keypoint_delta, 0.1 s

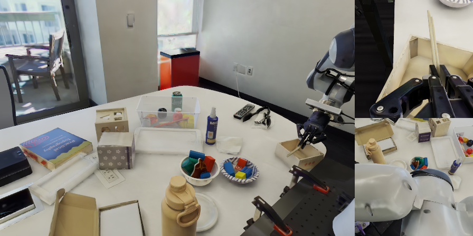R 547 567 830, -60 63 -50, -64 1 77, 9. Camera 644, 1 48 88, 100 -3 0

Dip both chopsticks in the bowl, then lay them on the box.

R502505503495504510507503497
